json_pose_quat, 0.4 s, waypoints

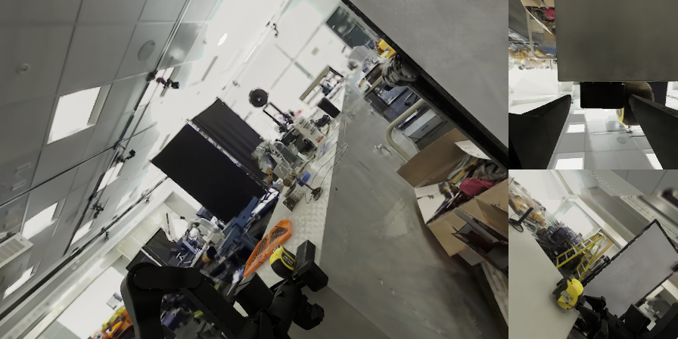R 429 139 26, 85 48 -22, -49 87 0, 70. Camera 152 -529 342, 54 84 -7, 52 -40 -76
{"arm": {"position": [0.429, 0.139, 0.026], "rotation": [0.605, -0.198, 0.755, 0.159], "gripper": 0.070}}

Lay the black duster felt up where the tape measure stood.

{"arm": {"position": [0.435, 0.144, 0.018], "rotation": [0.615, -0.195, 0.747, 0.164], "gripper": 0.013}}
